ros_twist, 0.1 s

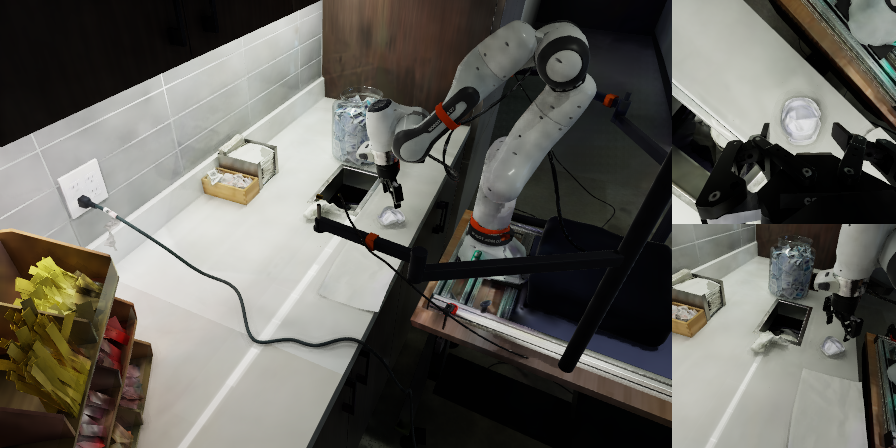R 304 32 76, -14 -17 -98, -71 70 -2, 87. Camera -102 1189 928, 37 -70 -62, -88 -48 2

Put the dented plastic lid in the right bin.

twist: {linear: {x: -0.004, y: 0.025, z: -0.002}, angular: {x: -0.02, y: 0.02, z: 0.00}}
gripper: {position: 0.087}
